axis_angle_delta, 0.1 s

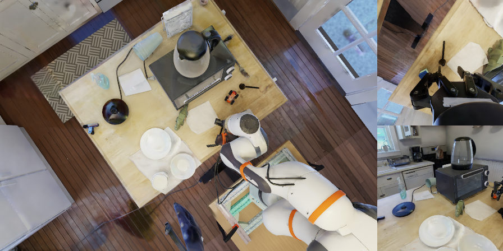R 410 -37 96, 7 2 -100, 80 59 7, 56. Camera 493 142 1126, 3 -3 -100, -62 -78 1

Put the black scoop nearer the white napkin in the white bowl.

position: 0.1 -1.7 -1.2; rotation: -0.24 0.76 -0.61 5.3; gripper: 5.6
